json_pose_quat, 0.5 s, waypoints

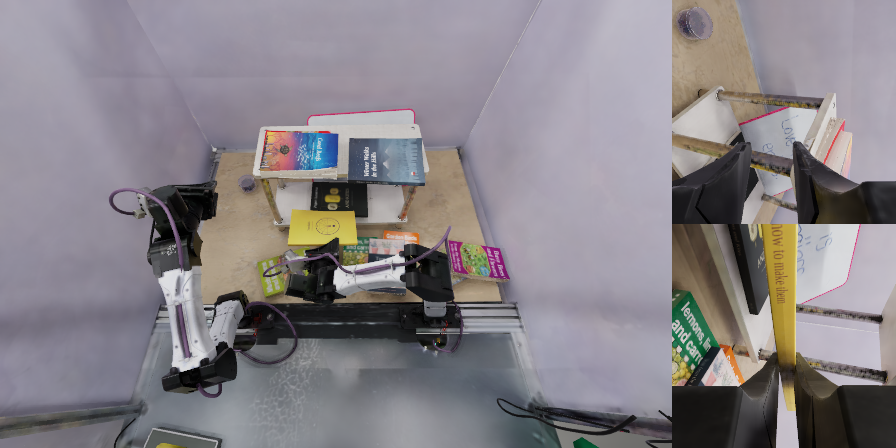R 196 8 175, 97 -1 -24, 24 -3 97, 9. L 266 335 359, 90 22 -37, 41 -17 89, 33. Camera -176 -3 952, 49 1 -87, 0 -100 -1
{"right": {"position": [0.196, 0.008, 0.175], "rotation": [0.432, 0.568, 0.546, 0.439], "gripper": 0.009}, "left": {"position": [0.266, 0.335, 0.359], "rotation": [0.284, 0.594, 0.579, 0.482], "gripper": 0.033}}

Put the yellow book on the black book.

{"right": {"position": [0.213, 0.005, 0.181], "rotation": [0.425, 0.568, 0.545, 0.447], "gripper": 0.000}, "left": {"rotation": [0.284, 0.593, 0.579, 0.482], "gripper": 0.035}}
